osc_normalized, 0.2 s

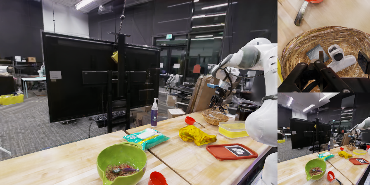R 468 -495 124, 23 25 -94, 73 -68 -1, 62. Camera -16 611 419, 79 -59 -18, -59 -81 3

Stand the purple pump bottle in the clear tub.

[0.048, 0.046, 0.019, -0.004, 0.005, 0.005, -0.40]
